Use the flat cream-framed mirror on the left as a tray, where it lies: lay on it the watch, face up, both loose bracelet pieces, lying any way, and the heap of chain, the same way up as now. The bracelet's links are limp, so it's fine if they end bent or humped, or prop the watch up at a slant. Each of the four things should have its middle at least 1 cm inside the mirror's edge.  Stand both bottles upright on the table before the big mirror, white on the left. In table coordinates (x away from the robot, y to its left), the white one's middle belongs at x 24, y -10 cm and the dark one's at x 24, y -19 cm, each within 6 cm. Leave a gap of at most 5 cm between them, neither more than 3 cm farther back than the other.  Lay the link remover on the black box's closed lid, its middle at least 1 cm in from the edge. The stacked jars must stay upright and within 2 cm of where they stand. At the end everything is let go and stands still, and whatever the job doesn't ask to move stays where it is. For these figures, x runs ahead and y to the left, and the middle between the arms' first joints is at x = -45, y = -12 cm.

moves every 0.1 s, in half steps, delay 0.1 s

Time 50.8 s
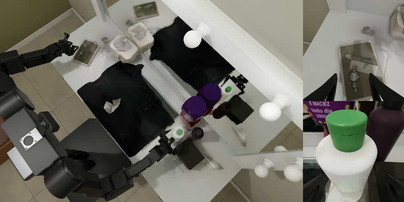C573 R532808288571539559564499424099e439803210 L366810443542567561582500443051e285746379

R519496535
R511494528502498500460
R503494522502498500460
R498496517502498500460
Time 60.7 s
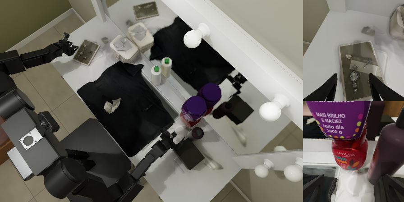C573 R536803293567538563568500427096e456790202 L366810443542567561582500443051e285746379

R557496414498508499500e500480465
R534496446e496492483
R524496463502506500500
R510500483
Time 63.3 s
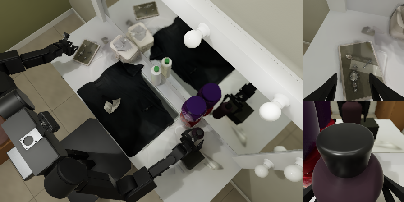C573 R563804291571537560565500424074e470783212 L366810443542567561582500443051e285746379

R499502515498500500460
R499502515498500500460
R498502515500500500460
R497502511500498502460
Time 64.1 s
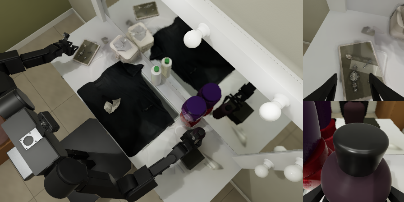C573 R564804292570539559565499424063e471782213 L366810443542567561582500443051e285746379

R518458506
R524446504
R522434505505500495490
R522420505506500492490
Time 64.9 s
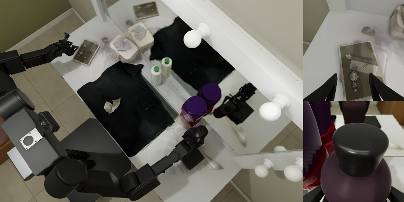C573 R565798293567546558565501424063e474779215 L366810443542567561582500443051e285746379

R515358501510500483490
R510366500510500483490
R506388499509500485490
R508398498507500488490
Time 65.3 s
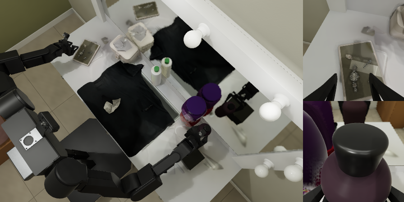C573 R566785294568544558565500424063e476776214 L366810443542567561582500443051e285746379

R507414496507500488490
R509424496509500485490
R507434494507500488490
R505438495505500488490
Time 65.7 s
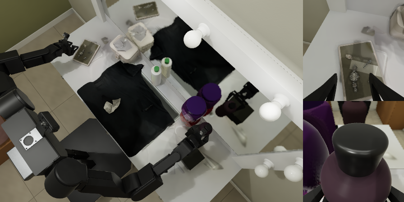C573 R567781294568544558565500424063e477775215 L366810443542567561582500443051e285746379

R507438494507500488490
R507438494507500488490
R505448495506500490490
R501468498503498495490
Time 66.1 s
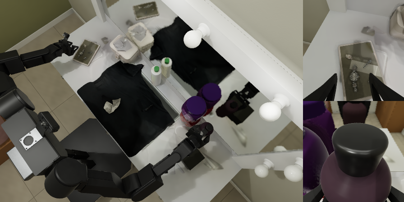C573 R567776294570540559565499424063e477775214 L366810443542567561582500443051e285746379

R498490500
Re497508505
Re497508505
hold
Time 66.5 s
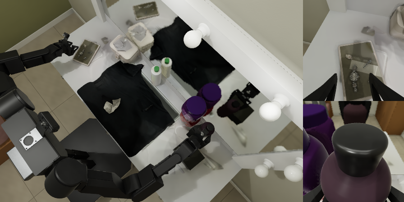C573 R567773293570539560565499424063e478774214 L366810443542567561582500443051e285746379

R498508507
R498508507
R485508498
R474506488
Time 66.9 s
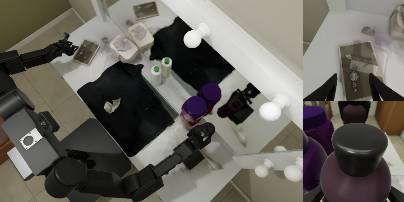C573 R568772293570538560565499424063e478774214 L366810443542567561582500443051e285746379

R454502472
R443500462
R434492458
R432486459499498496490
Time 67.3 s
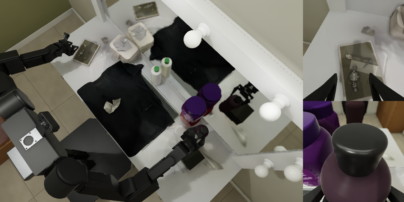C573 R560774290569540560566501425063e473778209 L366810443542567561582500443051e285746379

R434486481501496496490
R440492498
R441502527
R436510551500496498490
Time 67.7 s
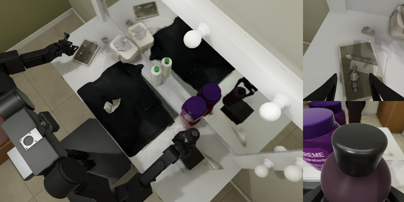C573 R548773286569539561566500425063e466782202 L366810443542567561582500443051e285746379

R420522584500492500490
R412530596500492500490
R411530600500492502490
R411528600500494502490
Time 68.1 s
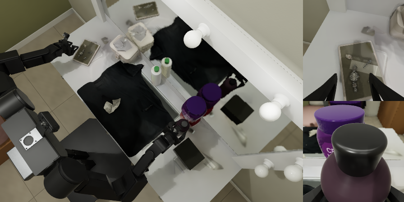C573 R536775298570538561566499425063e463788210 L366810443542567561582500443051e285746379

R418522600500494502490e470542579
R421518606502492501490
R437518612504494499490
R450522615502494500490
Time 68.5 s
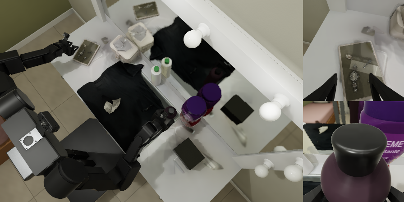C573 R519781319568538562568499427063e457797227 L366810443542567561582500443051e285746379

R473540616
R487550616497496503490
R505554614495496503490
R517554611495498503490
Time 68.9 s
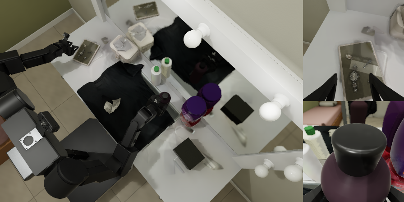C573 R514785339567536565570500428063e455798242 L366810443542567561582500443051e285746379

R523550601495498503490
R521550594493498504490
R517546576493498504490
R512540565495498503490
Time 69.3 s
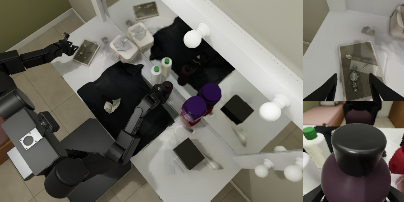C573 R519792360566536566570500429063e457794259 L366810443542567561582500443051e285746379

R505530546
R500524533495498503490
R495512522
R494506516
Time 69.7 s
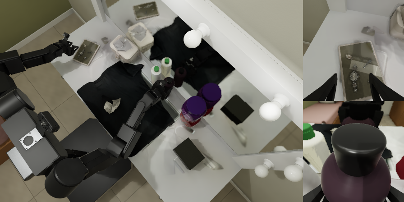C573 R521797366566538565570500429063e458790266 L366810443542567561582500443051e285746379

R493500512
R491498513
R491500513
R491500513
R494500510
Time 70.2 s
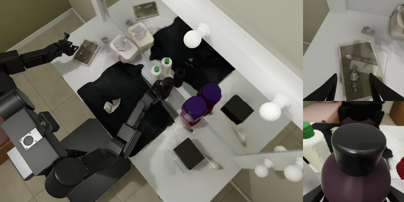C573 R521797367566539565570499429063e458790266 L366810443542567561582500443051e285746379

R497500505
hold
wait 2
R500512500
R500526500
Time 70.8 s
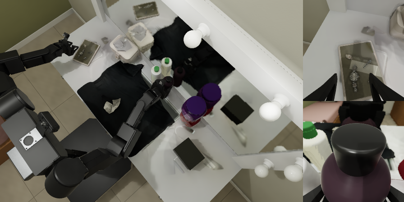C573 R521797368565539565571499429063e458790267 L366810443542567561582500443051e285746379

R498534500
R496538499
R496534499
R493532498
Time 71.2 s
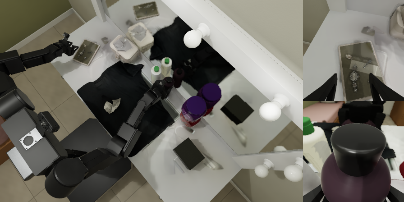C573 R521800368566538565571499429063e458790267 L366810443542567561582500443051e285746379

R493534496
R493532496
R492530494499500502529
R492526494499500502529e502504491
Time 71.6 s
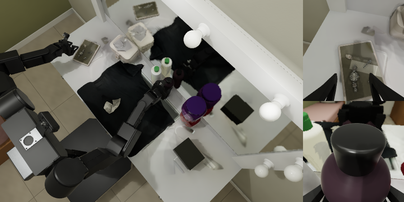C573 R522803369566537566571499430064e458790267 L366810443542567561582500443051e285746379

R492522494499500502524e502502491
R496522491494498501506
R502522485
R504522484
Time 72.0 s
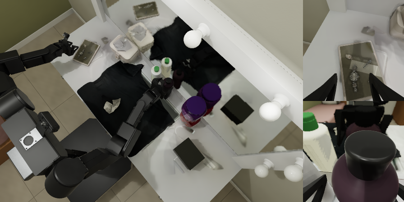C573 R520803371565536567572500430089e458790268 L366810443542567561582500443051e285746379

R502520485
R499518488
R496514493
R495514497
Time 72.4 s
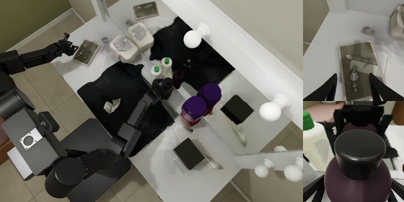C573 R521803369565537566571499430089e459789267 L366810443542567561582500443051e285746379

R495512497
R498508499
R500506498
R500504500
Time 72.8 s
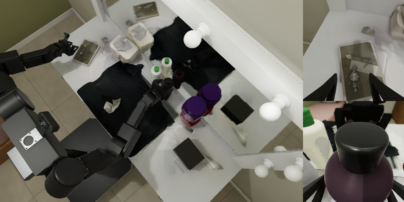C573 R520804369565537566572499430089e458790266 L366810443542567561582500443051e285746379

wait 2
R490502484
R480502470
R464500453498502500500
R457494449497502503500
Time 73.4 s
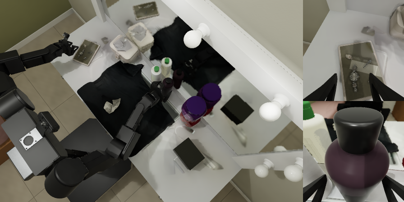C573 R518807365564540565571500430089e456793263 L366810443542567561582500443051e285746379

R439488445489502513500
R431490437479506522500
R426498442478506526485
R426514448476506529485
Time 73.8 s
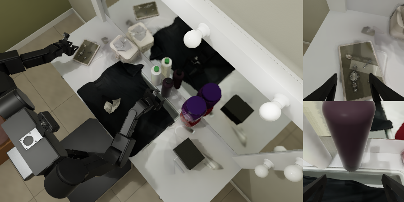C573 R505811351559560555568499427086e452799254 L366810443542567561582500443051e285746379

R428530452474508529474
R429540454475508531483
R440544467481506525480
R454542478486504520489
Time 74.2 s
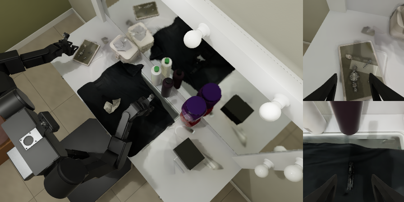C573 R493819340547580537564499423055e448801251 L366810443542567561582500443051e285746379

R472540495493502512494
R490536509497502505500
R496528507
R495516505
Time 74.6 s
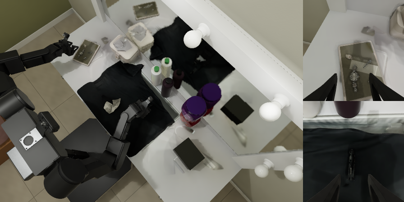C573 R488826337541586531563499422044e445803250 L366810443542567561582500443051e285746379

R496504507
R496504507
R496502507
R497502505
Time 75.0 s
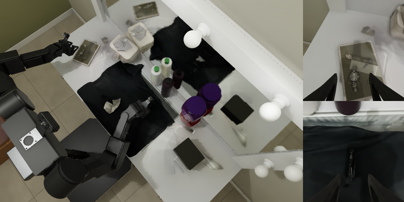C573 R488828337540587530562498422044e445803251 L366810443542567561582500443051e285746379

hold
hold
hold
hold
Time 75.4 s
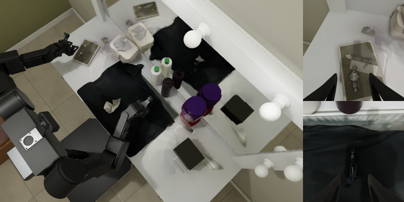C573 R487829337539587530562499422044e444803252 L366810443542567561582500443051e285746379

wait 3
R508518506500502500500
R514536513500506500500
R511546510499508502500
R513536509499508502500
R514526505
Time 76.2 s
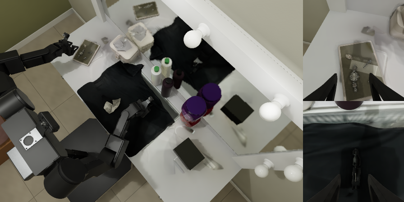C573 R488835339540587529560499420044e443803253 L366810443542567561582500443051e285746379

R511520503
R508518500
R506518501
R502510500e510496498
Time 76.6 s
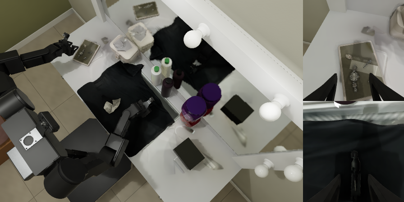C573 R489840340541587528558499419044e442803255 L366810443542567561582500443051e285746379

R501508498e512496497
R503506497498498499463
R505506495498498499463
R501506496498498500478
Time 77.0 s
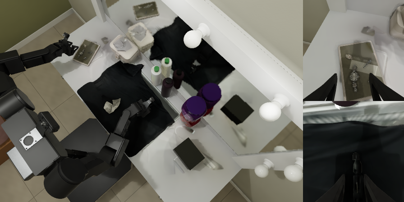C573 R489840341541586529557500418021e443803255 L366810443542567561582500443051e285746379

R501506496498498500495
R502506493498498499495
R502506493498500499495
R505492495
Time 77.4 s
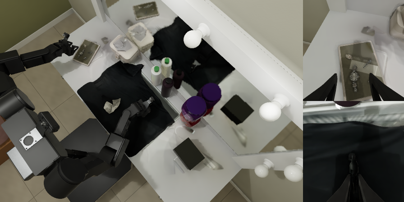C573 R489840341541586530558500419013e443803255 L366810443542567561582500443051e285746379

R505480495
R503462497
R506444501
R508432506505498495490
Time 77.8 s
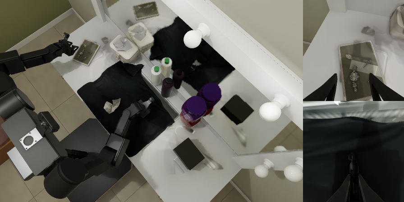C573 R488839339539588526558499419013e444802255 L366810443542567561582500443051e285746379

R509426512507498494490
R512440514509500494490
R509460512509500494490
R506476507507500494490
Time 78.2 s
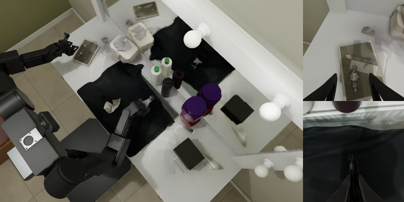C573 R489832339539588527559499419013e446801255 L366810443542567561582500443051e285746379

R505478505505500495490
R503478503
R503478505505500497490
R503484505
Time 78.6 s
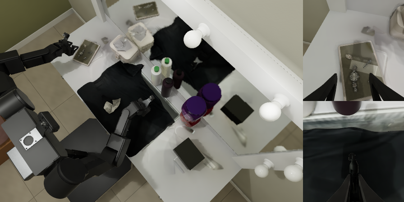C573 R489831340540588528559499419013e446801255 L366810443542567561582500443051e285746379

R502492501
R502494500
R502496500
hold
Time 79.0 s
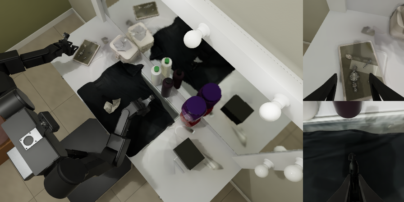C573 R489829340540587529559500419013e446801255 L366810443542567561582500443051e285746379

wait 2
R513488485
R525476469
R548456443
R561444428
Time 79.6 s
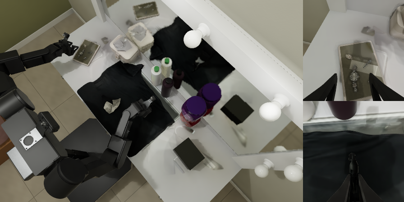C573 R492827336540587528559499419013e449801251 L366810443542567561582500443051e285746379

R572430416
R575424412
R579424409
R582428406503502495490
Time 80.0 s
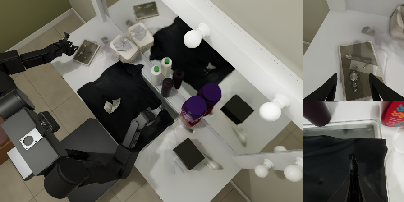C573 R505815319539588528559500419013e458797237 L366810443542567561582500443051e285746379

R582446400
R586458397e545450405
R586478390e539446400
R591490383497504495490
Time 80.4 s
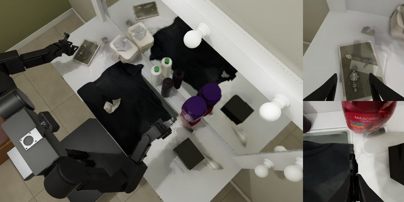C573 R520805300539587530560501420013e466789221 L366810443542567561582500443051e285746379

R585506384
R582526379495506505490
R581534375494506508490e510450423
R582528379495508505490e512446433
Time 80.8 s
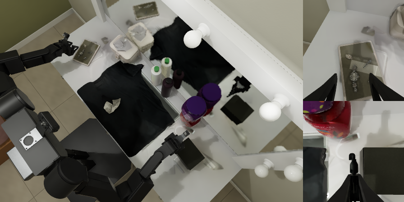C573 R537802281541585532561501421013e470779205 L366810443542567561582500443051e285746379

R565534396491508504490
R543546424496506507490
R520564456498504507490
R508574467496506507490
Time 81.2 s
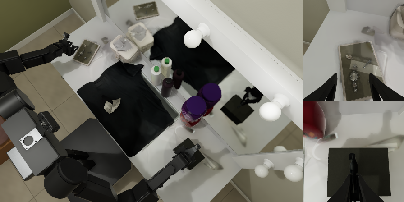C573 R549804265543585530560499420013e472771196 L366810443542567561582500443051e285746379

R499566480498504507490
R495556487498502507490
R490550494498502507490
R491546496498502507490
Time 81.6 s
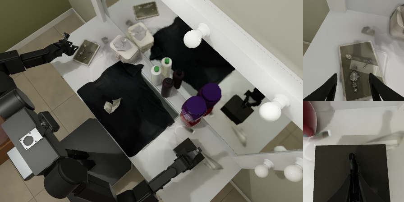C573 R551810262543585530558499419013e471772196 L366810443542567561582500443051e285746379

R489540497498500507529
R488536495498500507529
R489532497498500507522
R489532497498502507505
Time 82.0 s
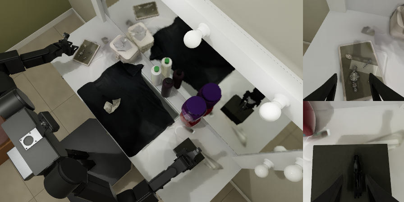C573 R551812262543585530558499419036e471773196 L366810443542567561582500443051e285746379

R489530497498502507500
R489530497497500505500
R491524496
R495514497
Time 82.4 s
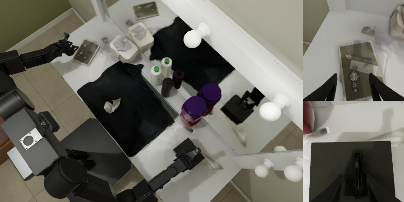C573 R550815262541586529558499419039e470773196 L366810443542567561582500443051e285746379

R498504500
hold
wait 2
R498480500
R498458499
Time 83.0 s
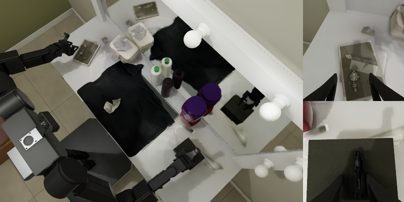C573 R549816261541587528558499419039e470773196 L366810443542567561582500443051e285746379

R490424494
R483398488505498495500
R487396481504498491500
R487412482502498491500
